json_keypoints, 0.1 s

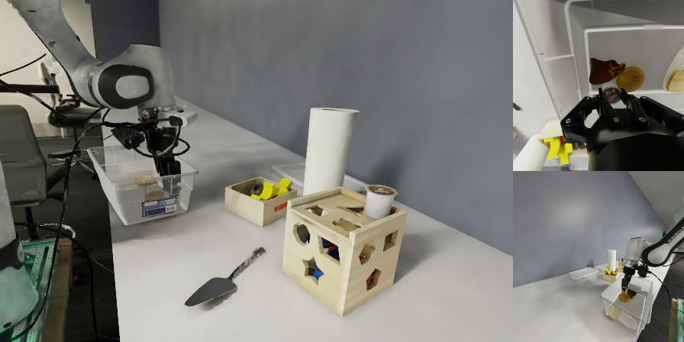R 351 148 47, 11 1 -99, -14 99 0, 44. Camera 209 -628 359, 42 85 -31, 90 -43 5
{"arm": {"points": [338.3, 146.8, 166.3, 355.5, 116.8, 47.1, 346.5, 180.0, 46.9]}}

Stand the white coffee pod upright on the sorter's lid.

{"arm": {"points": [335.3, 146.8, 189.5, 349.7, 136.4, 70.2, 346.3, 160.3, 70.2]}}
